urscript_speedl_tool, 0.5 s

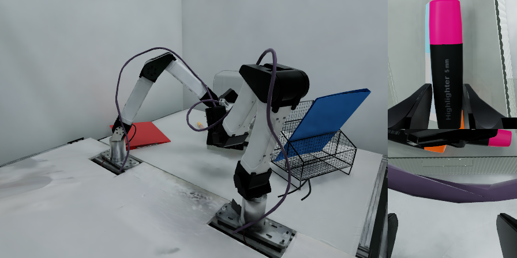R 133 404 896, 35 28 90, 93 0 -36, 83. L 205 466 1028, 67 74 -5, -46 37 -81, 23. Camera 516, 0 37 93, 100 0 0

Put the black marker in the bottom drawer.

speedl(in_tool([0.000, 0.000, 0.000, 0.00, 0.00, 0.00]), a=5) # right
rq_move(18) # right
speedl(in_tool([0.000, -0.001, 0.000, 0.00, -0.01, 0.01]), a=5) # left
rq_move(232) # left
